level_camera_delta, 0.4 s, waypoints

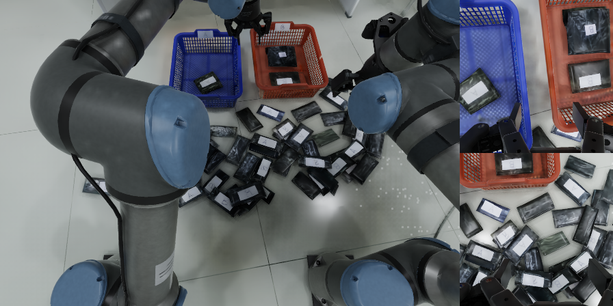R 325 489 390, 0 97 26, 100 0 0, 88. L 66 538 650, 13 98 15, 99 -12 -6, 63. Camera 753, 0 91 41, 100 0 0

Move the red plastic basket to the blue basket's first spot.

R500500500499500501499 L459438427512512512525
